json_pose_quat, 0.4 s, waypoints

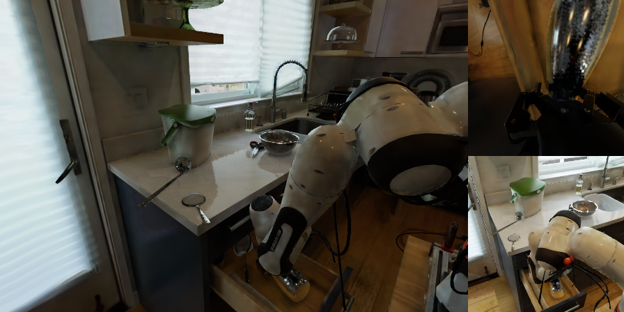R 484 63 -280, -2 -33 -94, 21 92 -33, 80. Camera 167 664 419, 62 -69 -37, -74 -67 1
{"arm": {"position": [0.484, 0.063, -0.280], "rotation": [0.007, 0.104, 0.980, -0.169], "gripper": 0.080}}

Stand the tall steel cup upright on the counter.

{"arm": {"position": [0.481, 0.079, -0.285], "rotation": [0.001, 0.104, 0.983, -0.148], "gripper": 0.040}}
